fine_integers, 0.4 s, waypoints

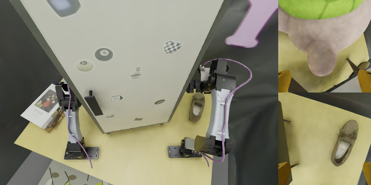R 268 -352 315, 47 1 -88, 0 -100 -1, 93. L 481 201 137, 14 -57 -81, 42 -71 57, 83. Camera -167 -25 985, 52 -1 -85, -2 -100 1
26804,-35210,31502,-30368,-11,-7594,9300,48107,20056,13689,24424,5963,-29,8271

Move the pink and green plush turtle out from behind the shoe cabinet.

26803,-35210,31505,-30367,-10,-7595,9300,48817,18429,10766,24525,5977,88,8218
